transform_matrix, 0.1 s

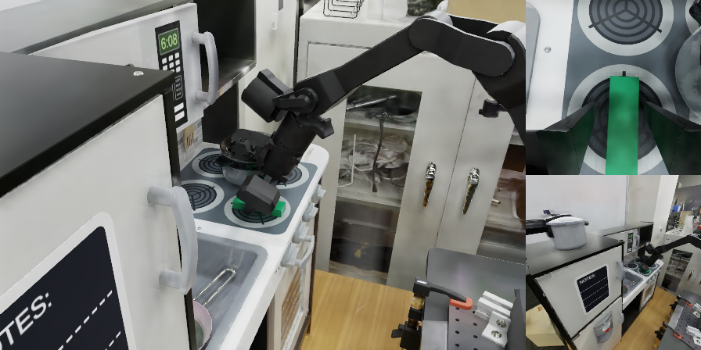R 498 -123 16, 46 1 -89, 7 -100 2, 50. Camera 237 537 477, 30 -81 -50, -94 -35 0
matrix: 0.886 0.068 0.459 0.498 0.070 -0.997 0.012 -0.123 0.459 0.021 -0.888 0.016; gripper: 0.050

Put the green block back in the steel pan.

matrix: 0.883 0.067 0.465 0.499 0.070 -0.997 0.011 -0.124 0.465 0.023 -0.885 0.021; gripper: 0.049
